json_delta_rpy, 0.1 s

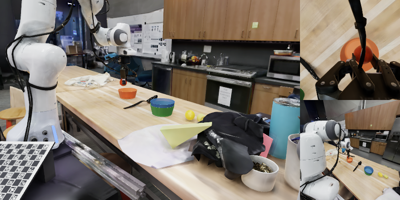R 549 141 98, 0 0 -100, 78 63 0, 40. Camera -303 -841 344, 72 64 -27, 67 -74 1

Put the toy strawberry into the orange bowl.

{"arm": {"position": {"x": 0.0, "y": 0.7, "z": -9.2}, "grip": 0.00}}
